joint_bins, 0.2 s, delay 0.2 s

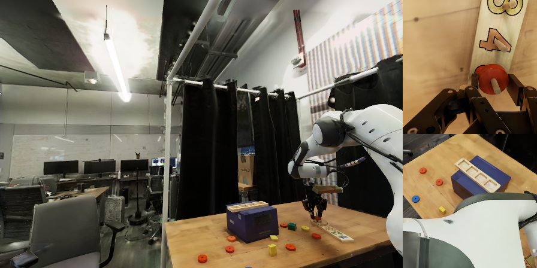R joints -30 33 -10 -93 7 126 -25, 545 -425 39, 0 0 -100, 31 95 0, 36. Camera -67 520 395, 90 -41 14, -41 -91 -4

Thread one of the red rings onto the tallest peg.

128 128 128 128 128 129 128 162
